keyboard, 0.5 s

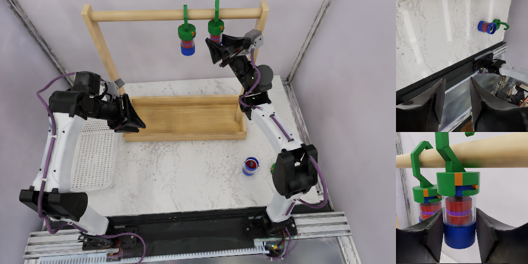R 46 475 613, -56 -54 63, 75 1 67, 40. L -209 649 400, 60 73 31, 77 -64 2, 33. Camera 965, -1 87 50, 100 1 0

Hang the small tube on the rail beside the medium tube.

R> f7 w11 x40
